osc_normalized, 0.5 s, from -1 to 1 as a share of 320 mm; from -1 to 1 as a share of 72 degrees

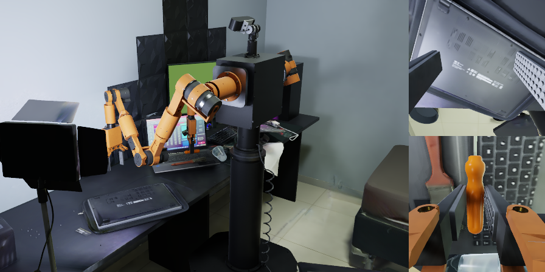R 440 -144 77, 0 1 -100, 78 -63 -1, 19. L 448 401 171, -3 1 -100, 1 -100 -1, 73. Camera -800 1445 897, 55 -76 -34, -81 -59 0

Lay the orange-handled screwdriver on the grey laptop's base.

[0.019, -0.032, -0.106, -0.006, 0.005, 0.029, 0.01, 0.000, 0.000, 0.000, 0.000, 0.000, 0.000, -1.00]
